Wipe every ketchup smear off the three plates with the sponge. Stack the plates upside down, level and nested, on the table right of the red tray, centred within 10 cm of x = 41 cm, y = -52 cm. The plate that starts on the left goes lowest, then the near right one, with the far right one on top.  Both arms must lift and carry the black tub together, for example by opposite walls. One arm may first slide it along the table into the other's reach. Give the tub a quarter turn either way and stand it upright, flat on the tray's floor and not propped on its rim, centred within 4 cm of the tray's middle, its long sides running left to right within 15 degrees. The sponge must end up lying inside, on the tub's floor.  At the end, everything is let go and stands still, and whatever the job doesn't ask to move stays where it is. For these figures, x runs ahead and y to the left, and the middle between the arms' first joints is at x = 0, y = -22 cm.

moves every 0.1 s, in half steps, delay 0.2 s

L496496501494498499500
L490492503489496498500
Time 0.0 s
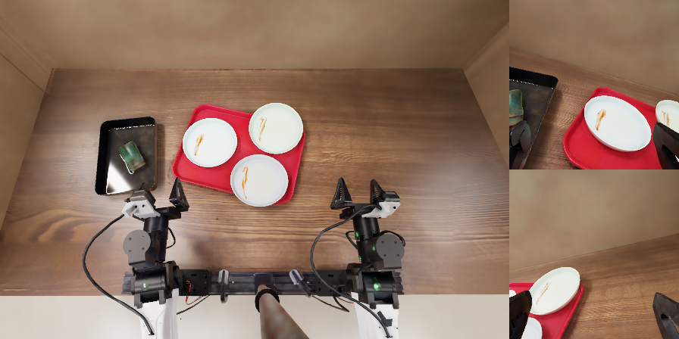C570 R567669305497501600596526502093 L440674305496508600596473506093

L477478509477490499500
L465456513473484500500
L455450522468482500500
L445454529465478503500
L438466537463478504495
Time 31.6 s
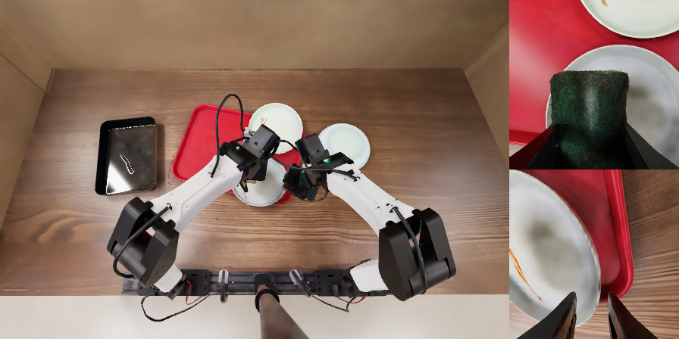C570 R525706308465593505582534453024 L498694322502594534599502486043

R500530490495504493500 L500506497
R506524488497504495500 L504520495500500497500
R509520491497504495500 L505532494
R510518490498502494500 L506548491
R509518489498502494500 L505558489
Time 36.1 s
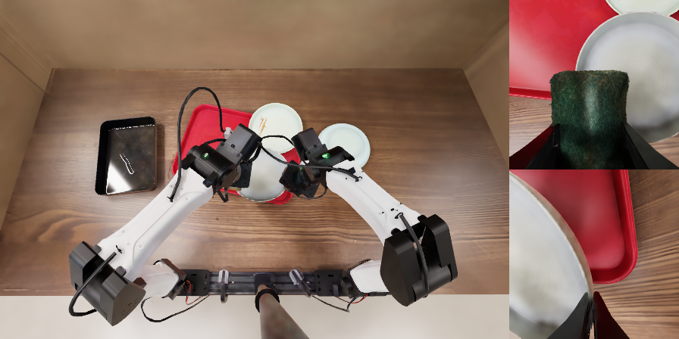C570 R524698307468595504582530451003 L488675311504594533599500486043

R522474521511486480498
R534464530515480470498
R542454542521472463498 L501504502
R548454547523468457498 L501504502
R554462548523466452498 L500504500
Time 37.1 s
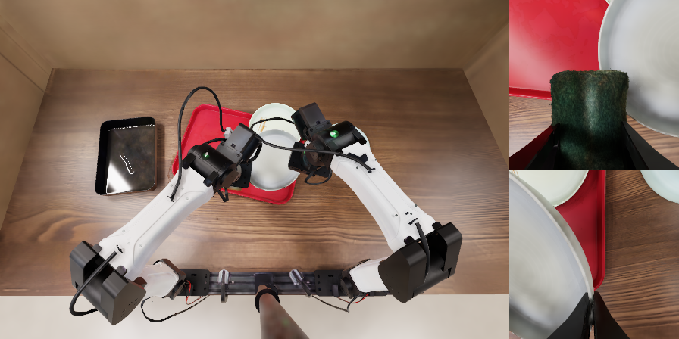C570 R536678319499598520597506477003 L488675311504594533599501486043

R559474549517466444498
R558474547517466444498
R558474547516466442498
R559474549516468442498
R559470552518468443498
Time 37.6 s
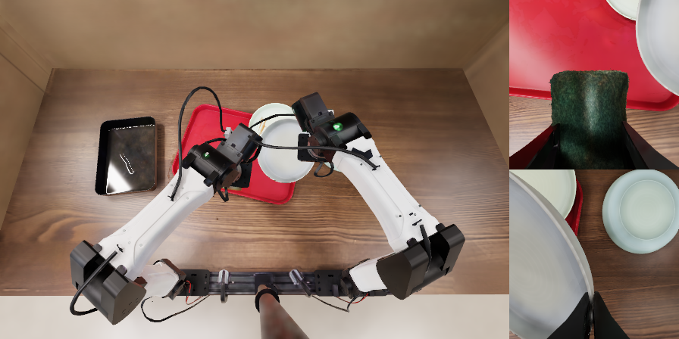C570 R544671326518592534598483493003 L488675311504594533599501486043

R560468550518468443498
R566470544516470442498
R571474535514472441498
R575478530512472440498
R578482528509474437498
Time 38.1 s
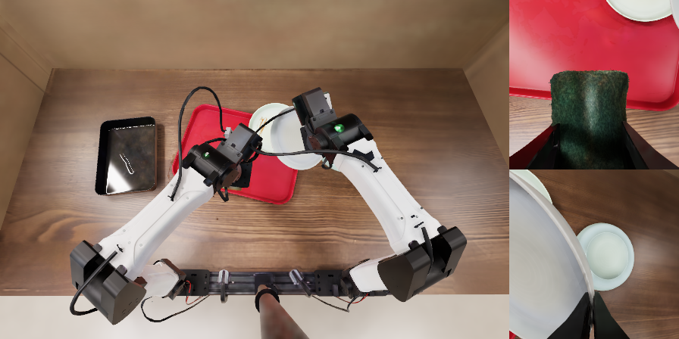C570 R551663338533576556589455508003 L488675311504594533599501486043

R577488526507476437498
R576494524505476435498
R575506523504476436498
R575514520501476436498
R573526520498476435498
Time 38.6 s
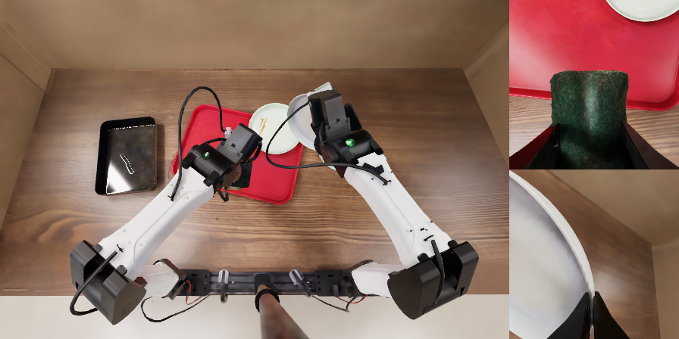C570 R560656348540552576571430510003 L488675311504594533599501486043

R568534520498478435498
R563544519497476436498
R557550521493474439498
R553556523493474439498
R547562528494472440498
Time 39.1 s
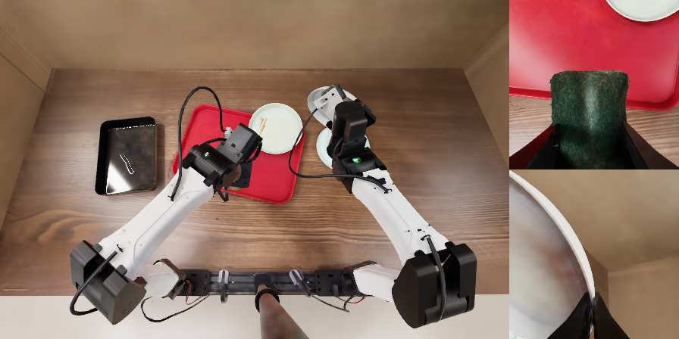C570 R571654355542524587545411504003 L488675311504594533599501486043

R541582530490472441498
R535594529487470440498
R522596521489472446498
R513600511489474454498
R501606502486482466498
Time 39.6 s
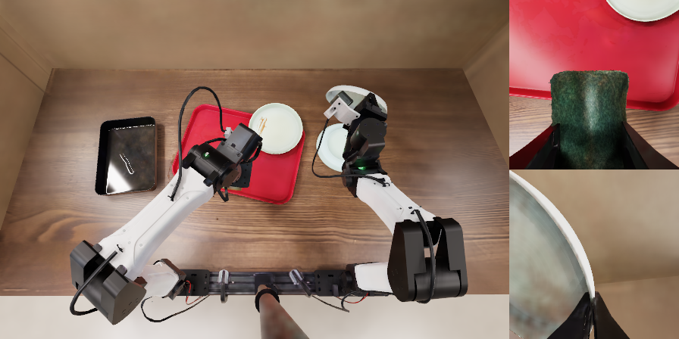C570 R581657361533500594514401495003 L488675311504594533599501486043

R499608496484488477498
R503596490484494484498
R509584489486498490498
R512566489487500492498
R514556488488502494498
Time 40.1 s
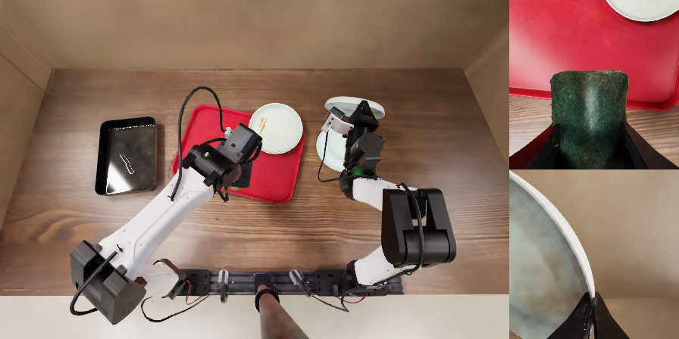C570 R579668362524497597502400497003 L488675311504594533599501486043

R514548488489502495498
R515544487489504495498
R514544485488504496498
R513542481488504496498
R510546466488504496514
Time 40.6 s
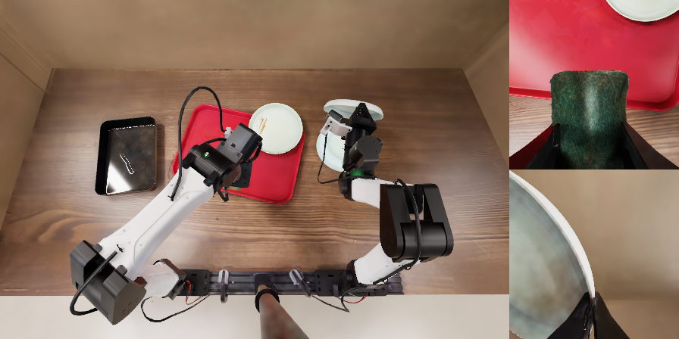C570 R579670362524497597501400497003 L488675311504594533599501486043

R505548452486504498509
R499550437484504499518
R499544430486504500511
R495556430480504502512
R493568431473504504507
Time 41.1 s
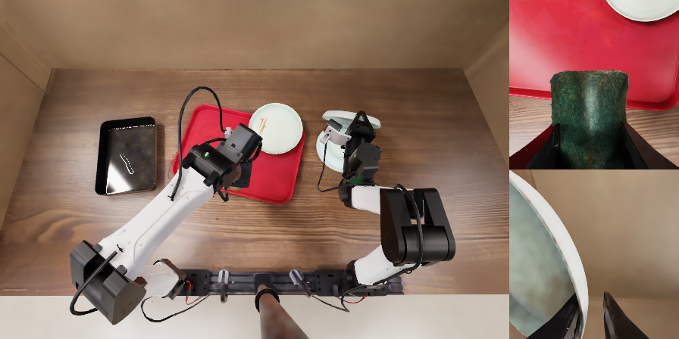C570 R578675355524504597501400503024 L488675311504594533599501486043

R495574437466504507505
R497578441461504511500
R498576445458506513500
R499576450459506514500
R498570452459506514500
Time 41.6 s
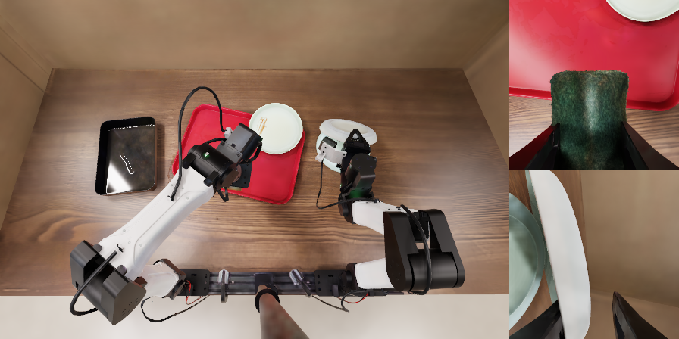C570 R576687346523525594503403525031 L488675311504594533599501486043

R496566456457506516500
R492548464464504515506
R488532472472502515506
R488530472480502514505
R485532469485502510500
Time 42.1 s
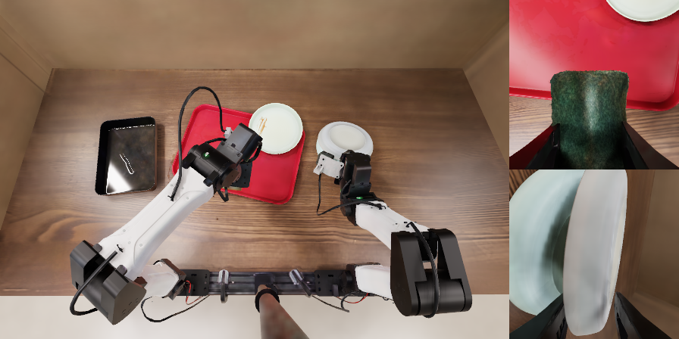C570 R575702334522560577512420558037 L488675311504594533599501486043

R485526464493500507500
R486524453495500503500
R490502444494502502500
R492482440491502501500
R496462453
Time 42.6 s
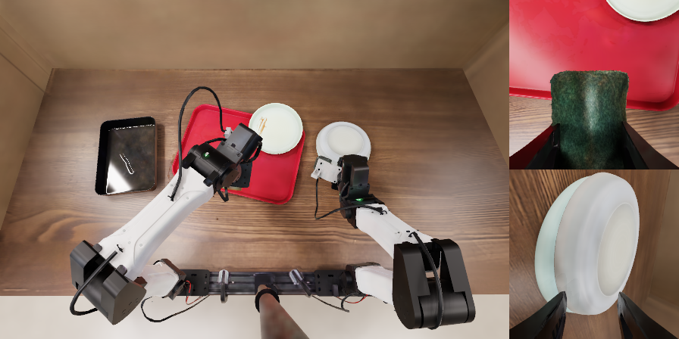C570 R572703329518564575515423562039 L488675311504594533599501486043

R502456469
R502472486
R503484498
R504502499
R507510495
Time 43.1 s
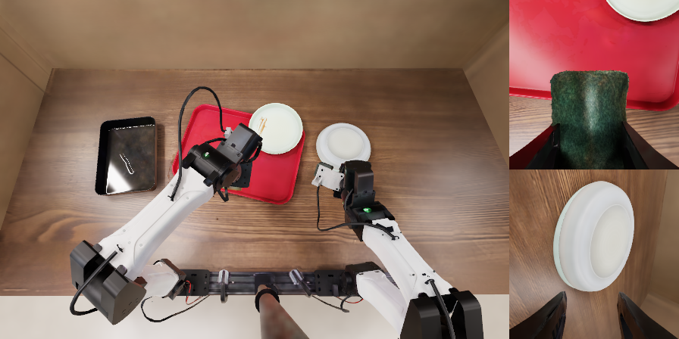C570 R570695323517565574515424563039 L488675311504594533599501486043

R507508495
R505508497
R505508497
R503508498
R502508499
R502508499
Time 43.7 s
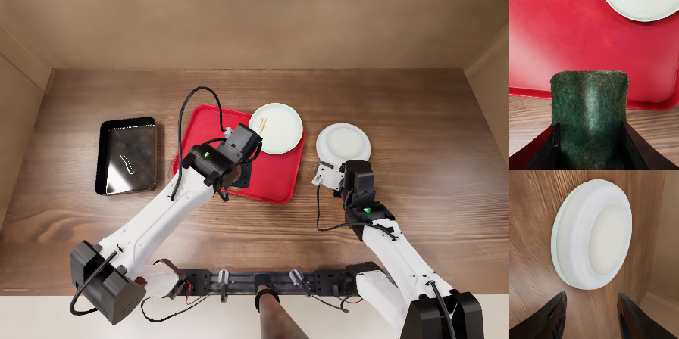C570 R571695323519565574516424563039 L488675311504594533599501486043

R502506499
hold
hold
R496498505499502506500 L505502507503500500500
R494492512498504511500 L509502516
R482480527495510523500 L519506533506500498500
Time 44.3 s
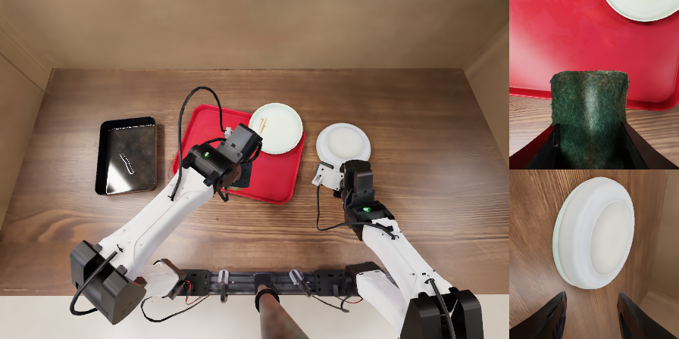C570 R571695322519566573516425564039 L488675311504594533599500486043

R476468542494516533500 L527508549508500497500
R469462554494522543500 L532504563510500497500
R467464553493524549500 L535498571512500496500
R465470551493528552500 L537492577517502496500
R465474551491528553500 L535494578517502496500
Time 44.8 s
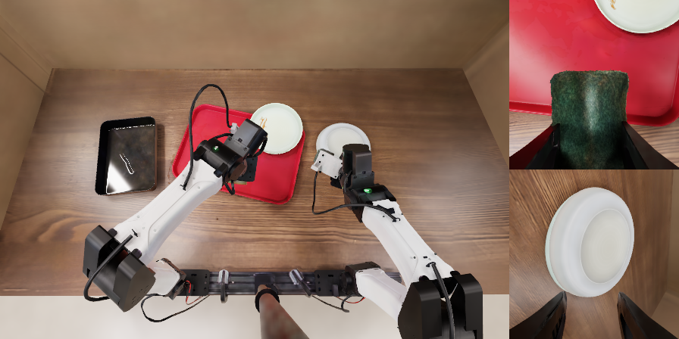C570 R568691329515574565535434567039 L493680319505594535599500486043

R464480550490530551495 L533496577515500497500
R466482549489532550495 L533498577515500497500
R471486545486534549495 L533500577515500497500
R472490544486536549500 L531500578516500498500
R474494543485538548500 L531502578516500498500
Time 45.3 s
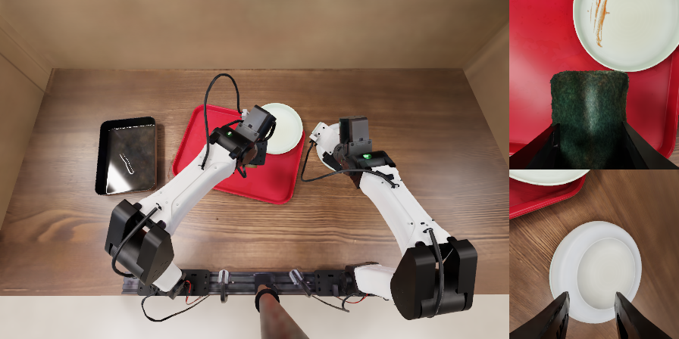C570 R561688339505583555562454564034 L500684333509591541599497485043

R474498540484538546500 L529504580516500498500
R474500540481538545500 L527506579518498497500
R476504539481540545500 L526506578519498499500
R476506539481540543495 L524508576517498500500
R477510533478540542495 L524510579517498500500
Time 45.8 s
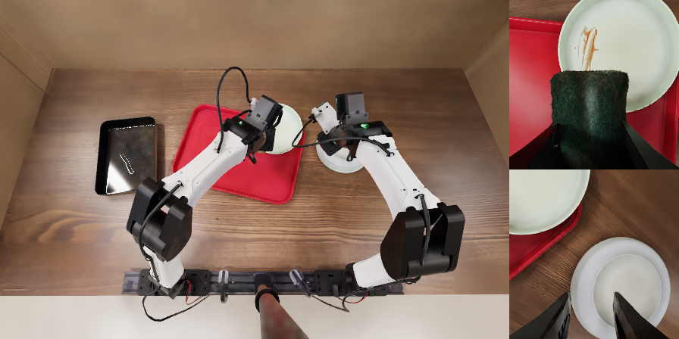C570 R555688346495590543584480551033 L506689347511587548599496485043

R479512532477542541500 L521512578516498498500
R480514531479542539500 L518512571514498500500
R486510522485532530500 L511502551513498501500
R487512519484532529500 L510494542513498501500
R485516520479534529500 L511488539513498501500
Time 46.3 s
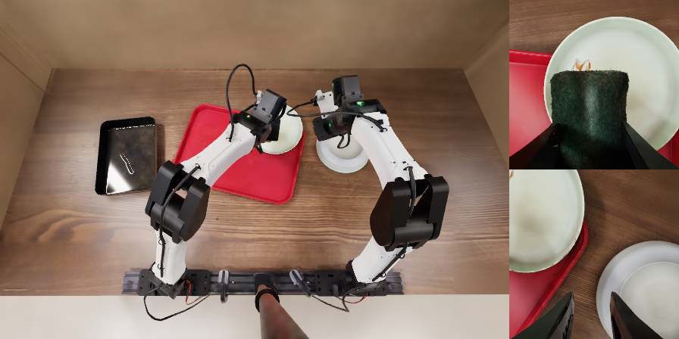C570 R551691352486593533595504530028 L510695358512584553599495485043

R489512520485526523500 L510486535510498500500
R492518516483526524500 L504486527508498501500
R492514513483526522500 L502484520508498501500
R492514516483526522500 L502482520507498500500
R495512511488520518500 L502482520507498500500
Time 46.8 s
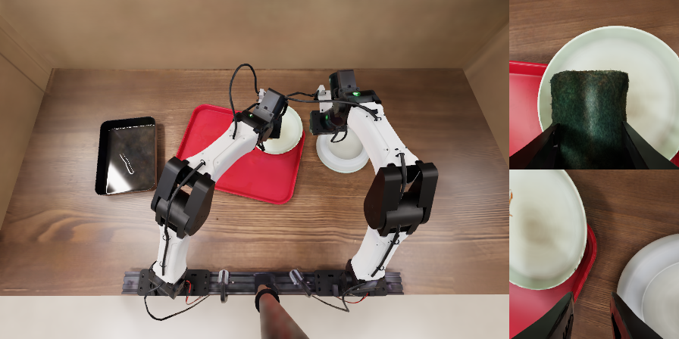C570 R548694355479595525598518512028 L511696361512583554599496485043

R497510510490518517494 L502482520507498500500
R498510511489518515494 L500488514506498501500
R498512511487518516500 L500494507
R499514508489516515500 L501498504
R500510507489514513500
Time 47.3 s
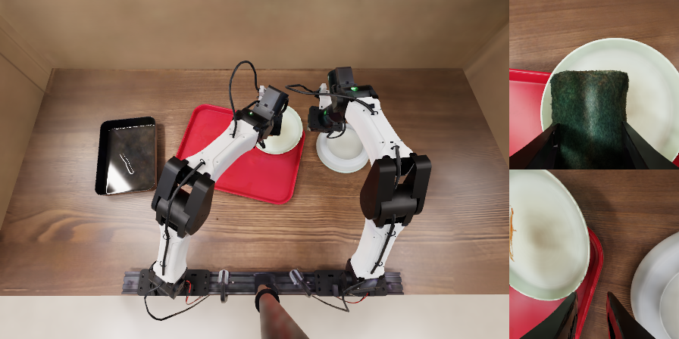C570 R546697357476595521597525501022 L511694363512582556599496485043

R502506506491512511500
R503504508494508509500
R503504505496506508500
R505502504497504507500
R506502501499502506500
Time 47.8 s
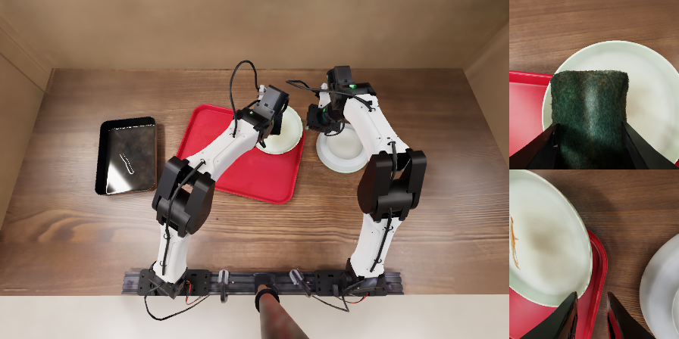C570 R545698358473595518596529493022 L511694363511581557599496486043

R506502501
R507502500
R507502500
R503504500
R499504498
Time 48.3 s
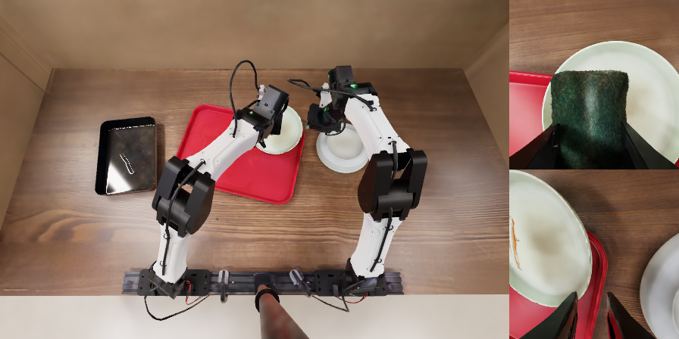C570 R546698358472594518595530491022 L511694363511581557599496486043

R499504498
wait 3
R498510501
R497518502
R491536509501500502500
R488550511
